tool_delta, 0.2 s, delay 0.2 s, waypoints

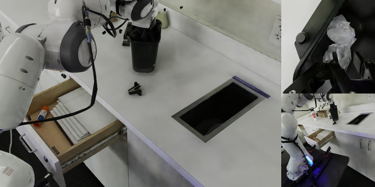R 19 726 1163, -1 96 30, 88 -13 46, 33. Camera 849, 0 66 75, 100 0 0

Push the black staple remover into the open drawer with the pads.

R505504501499504498499
